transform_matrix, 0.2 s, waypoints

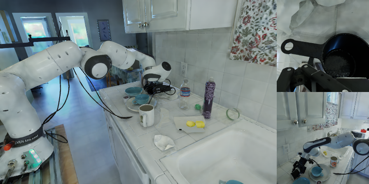R 808 209 32, 13 69 -71, -98 19 0, 88. Camera 157 -689 489, 47 79 -39, 84 -53 -7
matrix: -0.132 -0.982 0.133 0.808 -0.700 0.187 0.689 0.209 -0.702 -0.002 -0.712 0.032; gripper: 0.088

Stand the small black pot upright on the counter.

matrix: -0.144 -0.980 0.140 0.807 -0.695 0.201 0.690 0.208 -0.704 0.002 -0.710 0.032
